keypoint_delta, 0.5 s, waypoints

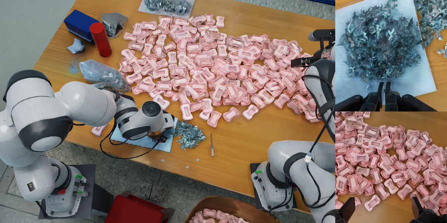R 527 817 589, -2 88 47, 100 0 4, 90. L -64 1190 415, 0 100 1, 87 1 -49, 7. Camera 1225, 0 90 43, 100 0 0

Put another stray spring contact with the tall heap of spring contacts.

L502503504497499501509500493
